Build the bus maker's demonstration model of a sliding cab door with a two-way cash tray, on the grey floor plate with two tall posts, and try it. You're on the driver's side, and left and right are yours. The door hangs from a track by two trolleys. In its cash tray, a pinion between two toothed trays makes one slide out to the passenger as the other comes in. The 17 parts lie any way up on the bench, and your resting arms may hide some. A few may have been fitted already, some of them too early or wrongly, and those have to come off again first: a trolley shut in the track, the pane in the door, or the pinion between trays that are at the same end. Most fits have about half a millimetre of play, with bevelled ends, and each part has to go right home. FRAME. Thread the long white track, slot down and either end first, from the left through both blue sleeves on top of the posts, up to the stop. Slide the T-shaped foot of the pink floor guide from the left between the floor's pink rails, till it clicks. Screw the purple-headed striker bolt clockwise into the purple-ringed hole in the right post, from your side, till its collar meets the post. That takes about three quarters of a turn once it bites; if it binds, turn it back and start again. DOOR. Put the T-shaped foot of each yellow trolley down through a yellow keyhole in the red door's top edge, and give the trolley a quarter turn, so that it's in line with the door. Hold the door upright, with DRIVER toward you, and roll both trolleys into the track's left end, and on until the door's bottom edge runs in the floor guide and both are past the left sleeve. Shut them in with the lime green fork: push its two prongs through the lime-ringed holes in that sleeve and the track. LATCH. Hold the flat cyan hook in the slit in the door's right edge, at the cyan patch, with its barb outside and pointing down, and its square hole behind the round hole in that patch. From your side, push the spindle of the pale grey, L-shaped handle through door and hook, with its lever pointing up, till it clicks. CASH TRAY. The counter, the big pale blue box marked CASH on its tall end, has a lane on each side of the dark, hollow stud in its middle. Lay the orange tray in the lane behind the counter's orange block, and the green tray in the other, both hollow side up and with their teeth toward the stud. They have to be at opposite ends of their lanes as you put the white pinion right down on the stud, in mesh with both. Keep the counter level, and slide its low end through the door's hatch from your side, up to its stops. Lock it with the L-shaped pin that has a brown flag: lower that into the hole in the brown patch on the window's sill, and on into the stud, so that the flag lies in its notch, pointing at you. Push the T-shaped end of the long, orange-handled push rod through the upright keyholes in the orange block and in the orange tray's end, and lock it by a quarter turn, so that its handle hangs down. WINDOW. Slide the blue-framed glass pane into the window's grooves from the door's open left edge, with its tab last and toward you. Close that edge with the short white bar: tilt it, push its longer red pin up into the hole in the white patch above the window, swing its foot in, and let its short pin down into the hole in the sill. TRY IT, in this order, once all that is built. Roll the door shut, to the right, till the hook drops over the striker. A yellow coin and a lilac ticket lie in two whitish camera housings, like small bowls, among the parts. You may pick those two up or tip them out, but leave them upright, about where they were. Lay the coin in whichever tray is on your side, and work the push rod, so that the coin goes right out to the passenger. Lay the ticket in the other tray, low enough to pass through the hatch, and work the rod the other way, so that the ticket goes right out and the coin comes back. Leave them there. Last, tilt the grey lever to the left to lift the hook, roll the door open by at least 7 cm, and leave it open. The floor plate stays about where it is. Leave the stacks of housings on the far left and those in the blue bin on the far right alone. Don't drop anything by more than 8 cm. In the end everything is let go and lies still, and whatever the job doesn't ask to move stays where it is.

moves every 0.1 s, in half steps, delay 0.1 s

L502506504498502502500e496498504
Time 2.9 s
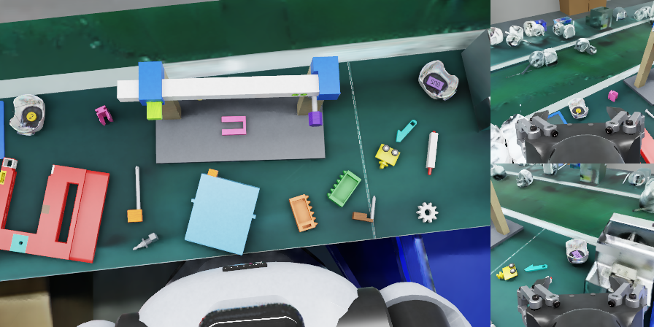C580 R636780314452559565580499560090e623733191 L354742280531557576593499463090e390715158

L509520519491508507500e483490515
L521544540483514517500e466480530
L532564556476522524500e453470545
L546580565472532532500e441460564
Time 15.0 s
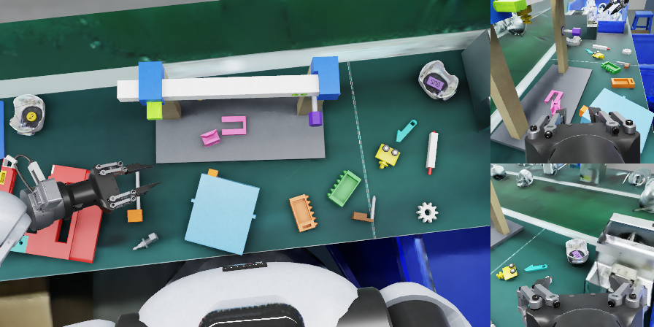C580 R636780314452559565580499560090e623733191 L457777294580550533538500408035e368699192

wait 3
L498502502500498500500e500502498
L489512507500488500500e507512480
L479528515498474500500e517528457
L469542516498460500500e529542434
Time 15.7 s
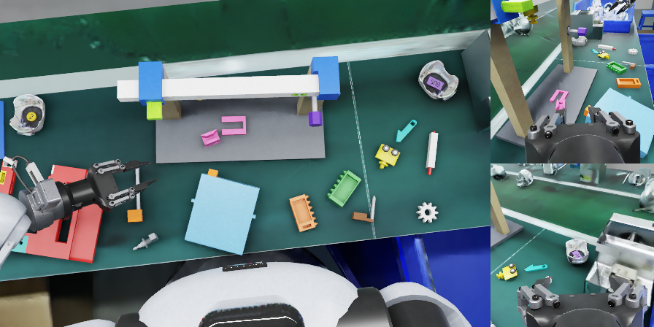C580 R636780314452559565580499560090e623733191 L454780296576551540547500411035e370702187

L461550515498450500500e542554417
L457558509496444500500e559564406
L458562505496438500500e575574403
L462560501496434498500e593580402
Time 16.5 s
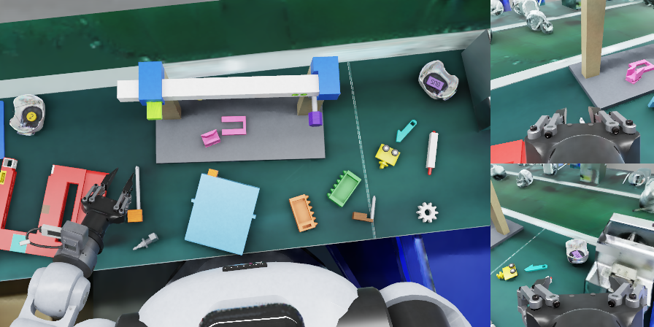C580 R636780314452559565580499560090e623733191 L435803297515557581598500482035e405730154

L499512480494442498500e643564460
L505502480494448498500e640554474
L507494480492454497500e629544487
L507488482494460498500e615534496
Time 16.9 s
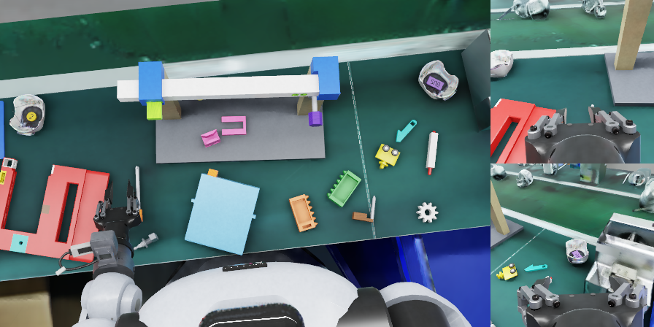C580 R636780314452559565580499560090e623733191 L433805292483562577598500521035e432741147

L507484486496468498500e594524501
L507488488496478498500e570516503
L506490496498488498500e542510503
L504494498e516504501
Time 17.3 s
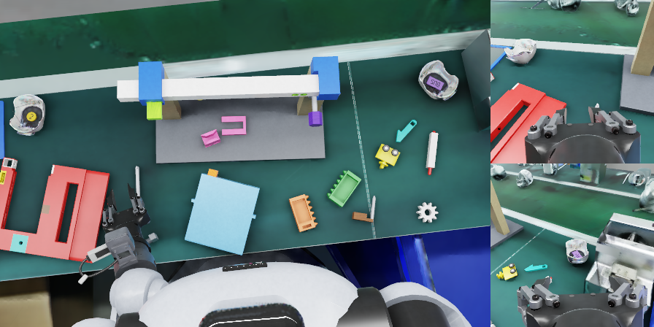C580 R636780314452559565580499560090e623733191 L433803290472564572593500536035e447745147

hold
hold
hold
hold
L523500512500500500514
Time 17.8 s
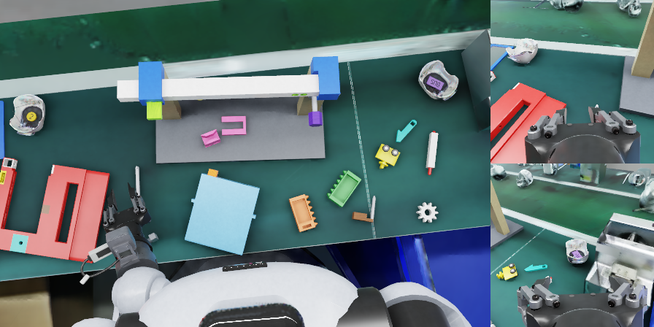C580 R636780314452559565580499560090e623733191 L433802290471564571593500538035e449747148

L543500523500500500514
L571502539500500498510e497550546
Re500500500 L550502526e471538538
Re500500500 L529502514e460518521
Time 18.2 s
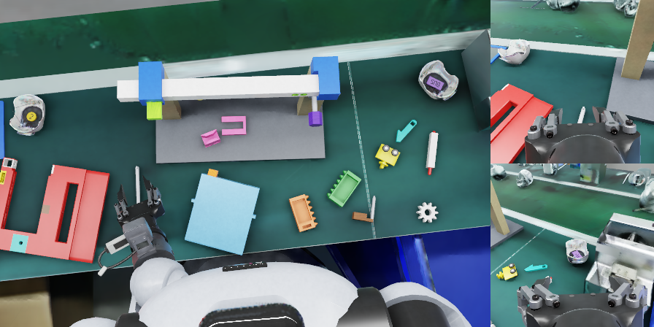C580 R636780314452559565580499560090e623733191 L443802295471564571592500538048e448751152

Re500500500 L502502502e463506509
L502500504
hold
hold
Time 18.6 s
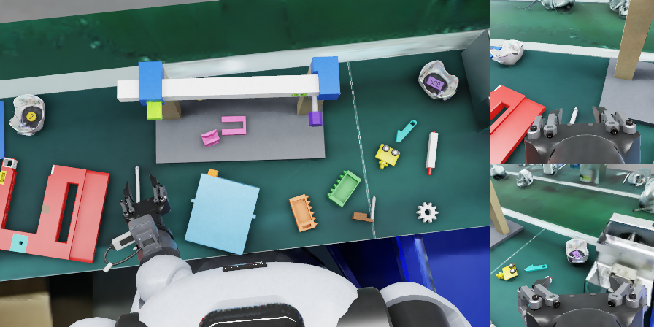C580 R636780314452559565580499560090e623733191 L443802295471564571593500538048e444753154

hold
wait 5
R508494499500500496500e500498498
R528476494505500486500e501490490
R557448490510502473500e499480480
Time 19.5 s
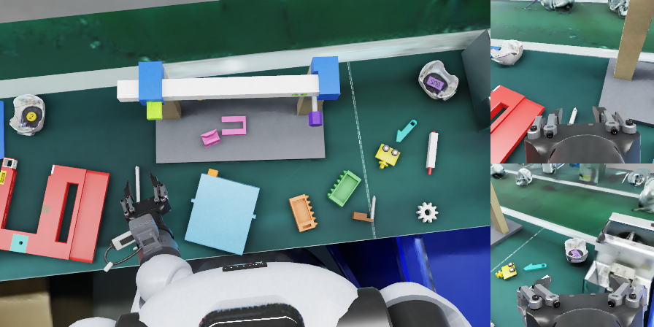C580 R639779314455561565580496560090e623732190 L443802295471564571593500538048e444753154

R579422485513502459500e500470472
R592398480514500449500e500462466
R598378477514500441500e500456464
R596362475514500437500e499454464
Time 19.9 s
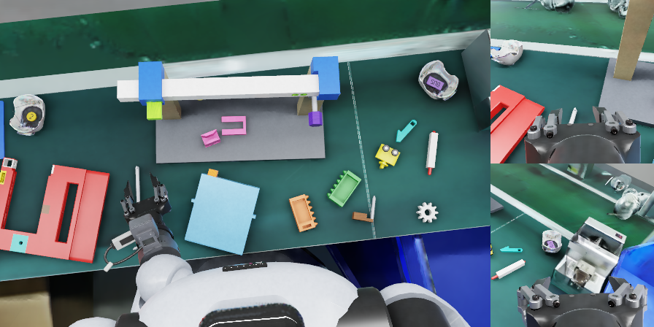C580 R657760310478566572573463557090e623725184 L443802295471564571593500538048e444753154

R582356474512498437500e498452466
R566358476510496441500e500454472
R547372481508496448500e500458478
R531398486505498460500e499468484
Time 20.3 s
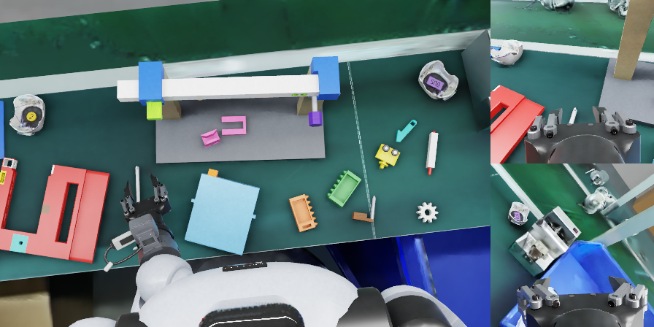C580 R672733305504565576550433554090e623717179 L443802295471564571593500538048e444753154

R517436491502498476500e501480490
R504474496501498490500e500490496
R500496500
R500500500
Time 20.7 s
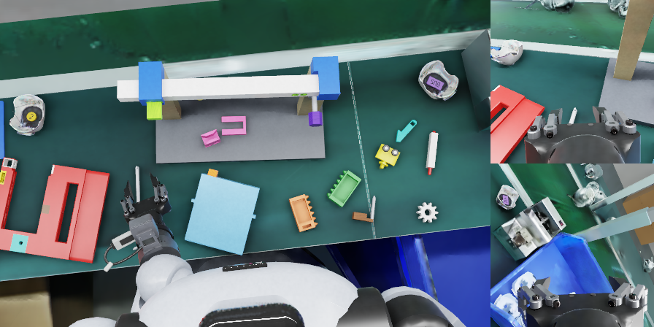C580 R674725304510563577542427554090e623714177 L443802295471564571593500538048e444753154

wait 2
R496504506498498498500e504498502
R482520525491494491500e513490513
R460540551481484485500e528478530
R435560574472474476500e541468549
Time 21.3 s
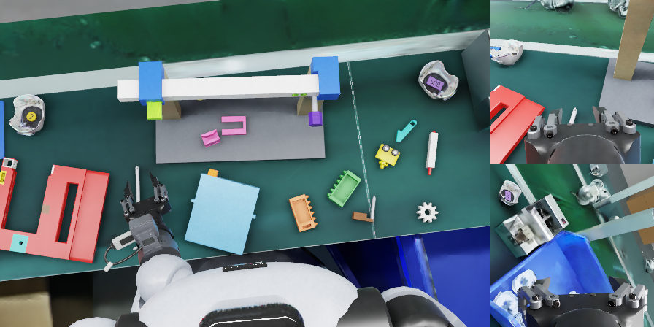C580 R671729309511567573536429561090e626711181 L443802295471564571593500538048e444753154

R418578583466468468500e548460563
R397594591463460461500e551454580
R379606590461452455500e551452596
R360612583461444451500e548450612
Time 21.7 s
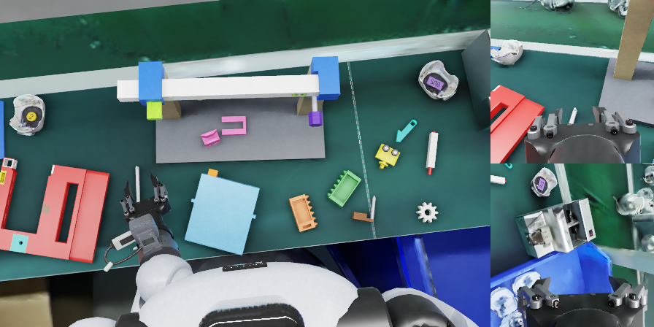C580 R657744324514579559504440580090e634704193 L443802295471564571593500538048e444753154

R341618571466436447500e542450623
R324620556470428446500e531454636
R307622535472422448500e520462646
R293618514477418454500e505470653
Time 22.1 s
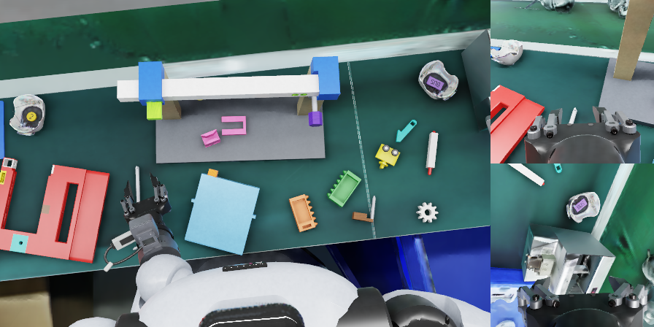C580 R622769339524584549441473576090e641694223 L443802295471564571593500538048e444753154

R284612489483414461500e492478650
R280606459486414467500e480490645
R282596433490416475500e468494640
R290582409491418483500e459500629
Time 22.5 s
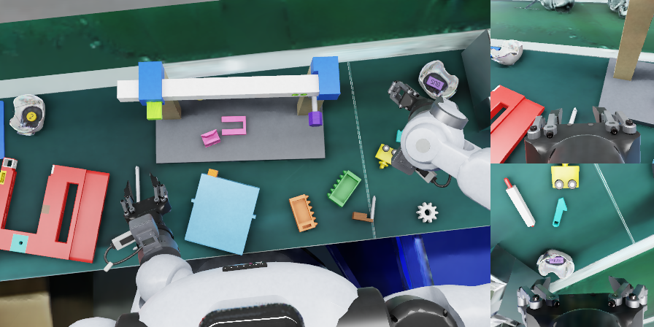C580 R579789335514583554404498528090e639691252 L443802295471564571593500538048e444753154

R309568393491422491500e454508613
R332554382492430497500e453512597
R362538384492442499500e454516583
R389528392492454501500e457516567
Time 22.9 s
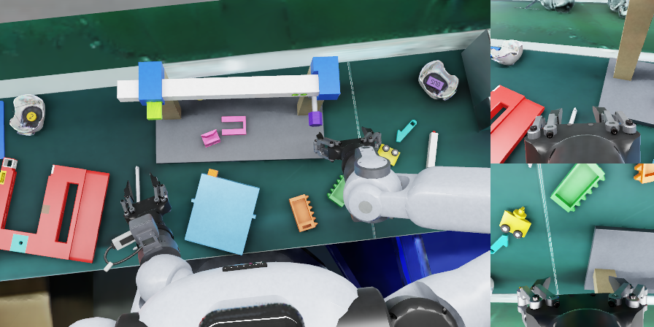C580 R544800315491585552402502479090e630693272 L443802295471564571593500538048e444753154

R421516418496466502500e467514548
R457510449496480502500e480508527
R484504477498492502500e493502510
R496500494
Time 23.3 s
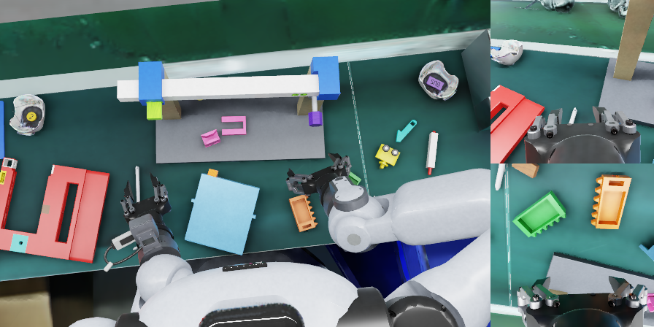C580 R534802304481585549407501463090e625695280 L443802295471564571593500538048e444753154

hold
hold
hold
hold
R476500506500500500460
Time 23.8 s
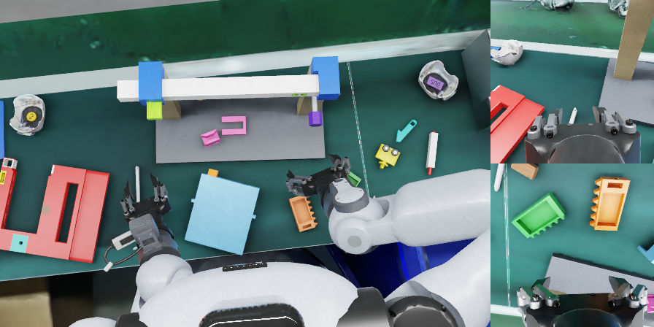C580 R534802303481585548407500463090e623695282 L443802295471564571593500538048e444753154

R453500513500500500460
R426500523500500500470
R412500528500500500489e391502601
R401498533e377494598
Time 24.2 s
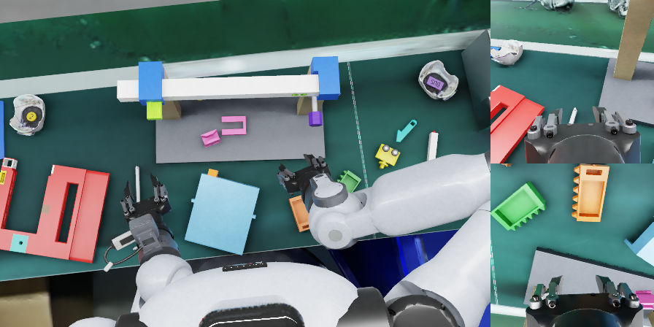C580 R520802305481586547407499464050e611697294 L443802295471564571593500538048e444753154

R405496538
R405498536
R403500533e388494552
R403500533e383480546
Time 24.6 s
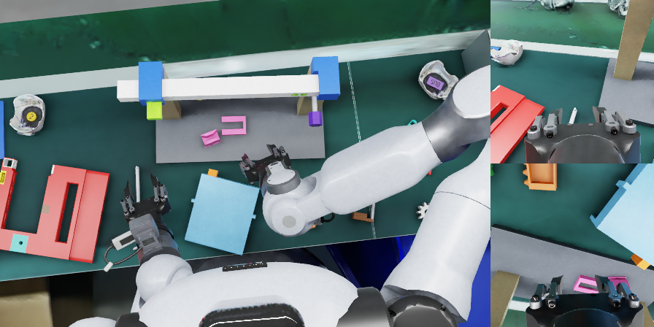C580 R501802311481586547407500463050e589698308 L443802295471564571593500538048e444753154

R403496537
R420498533
R434498525e431492515
R459500517e447482510
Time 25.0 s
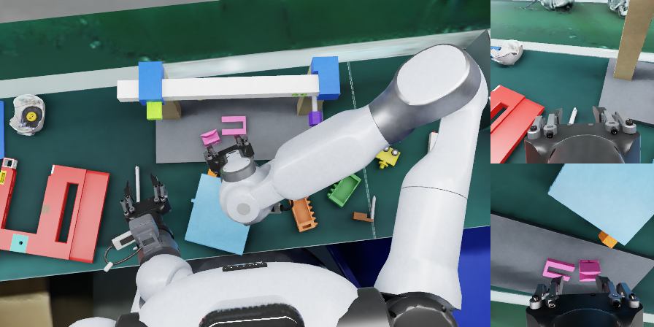C580 R485802315481586547407500463050e572696313 L443802295471564571593500538048e444753154

R473496516
R491502509
R496500504
hold
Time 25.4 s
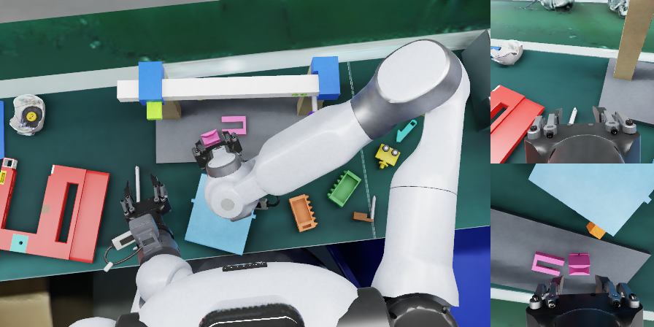C580 R482802317481586548407500463050e567695314 L443802295471564571593500538048e444753154

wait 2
R498516506
R495530510500500498500
R499534508
R499526508
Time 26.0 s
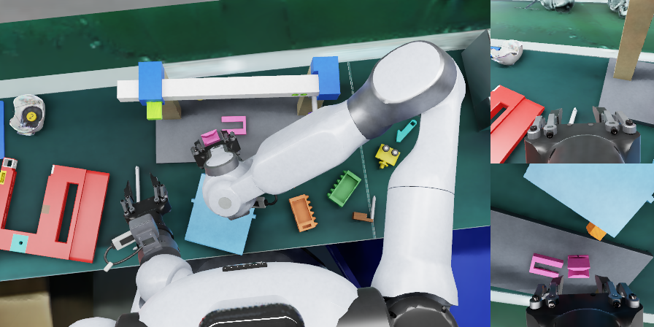C580 R481806318481586548407501463050e565696314 L443802295471564571593500538048e444753154

R499522508
R497518508e490498501
R499516508e490496501
R499512510
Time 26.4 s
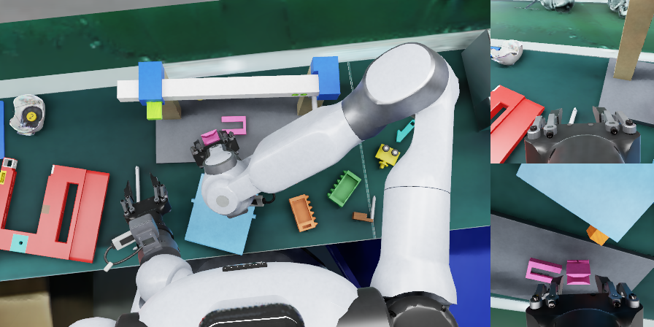C580 R480809319481586548407501463050e564698314 L443802295471564571593500538048e444753154

R499512510
R500510506
R502510504
R500508504
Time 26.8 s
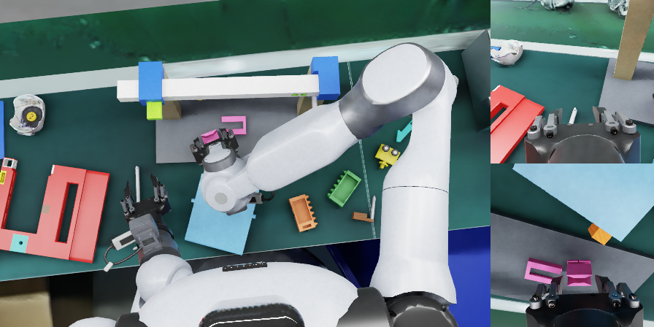C580 R480811321482586548407501463050e563698315 L443802295471564571593500538048e444753154

R500506502
hold
R500502500498500500460
R502502500498500500460
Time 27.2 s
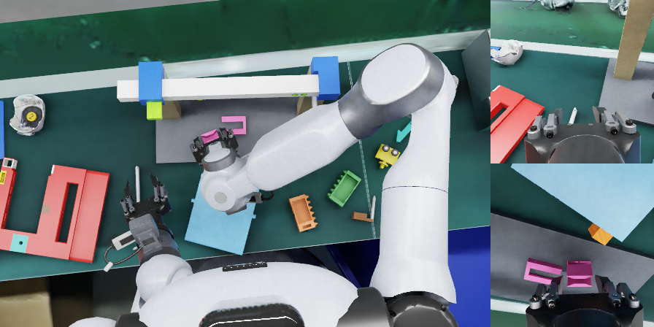C580 R480812321482586548407501463039e563699315 L443802295471564571593500538048e444753154

R502500502500500500461
R500500502500500500465
R500500500500500500465
R502500500500500500465
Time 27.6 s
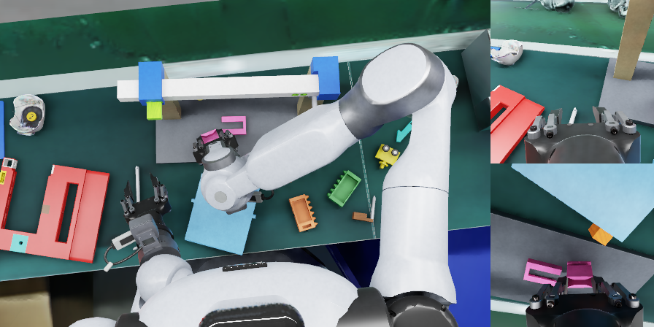C580 R480812321482586548407501463035e562699315 L443802295471564571593500538048e444753154

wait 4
R497498510500512500490
R497496520498524500490
R492496526500528500490
R494498524500524500490
R497502516500520500490
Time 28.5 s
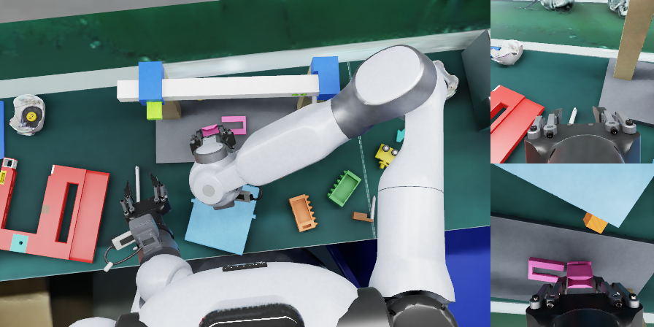C580 R480811325491586549402501479035e560701315 L443802295471564571593500538048e444753154

R497500512500512500490e480494501
R497500510500510500490e480490501
R499498516502514500490
R501500516502516500490
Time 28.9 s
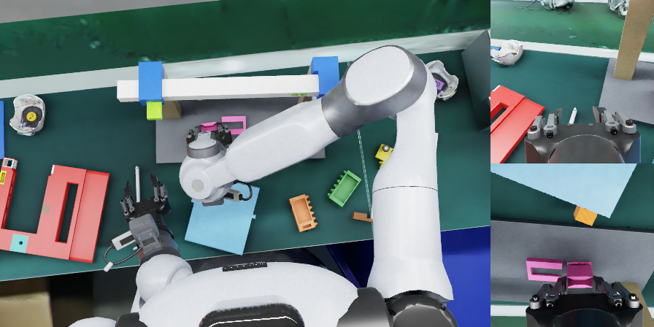C580 R480812327495586550401501487035e557701315 L443802295471564571593500538048e444753154

R497500514500516500490
R497500510500512500490
R496500506
hold
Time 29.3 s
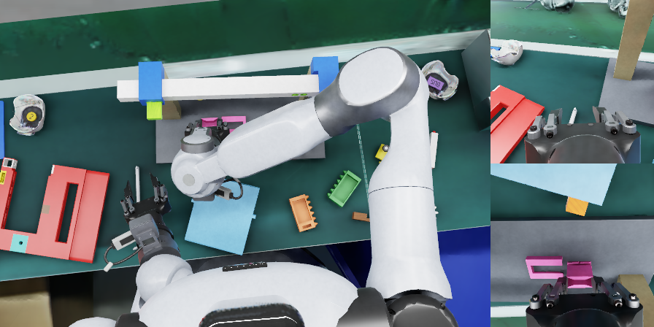C580 R480812329499586551400501496035e555702315 L443802295471564571593500538048e444753154

Re496492502
Re496492502
hold
hold
